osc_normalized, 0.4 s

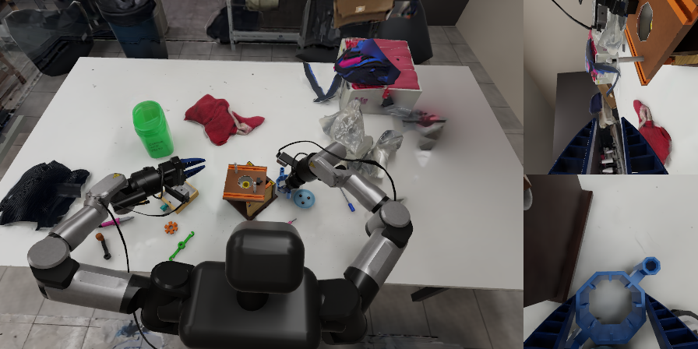R 503 -95 42, 25 43 -87, 86 -51 -1, 71. L 455 211 219, 58 -79 -21, -15 15 -98, 27. Camera -130 -32 1051, 55 3 -83, 5 -100 0

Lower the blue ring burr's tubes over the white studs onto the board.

[0.025, -0.074, 0.458, -0.026, 0.005, 0.233, 0.40, 0.000, 0.000, 0.000, 0.000, 0.000, 0.000, 0.46]
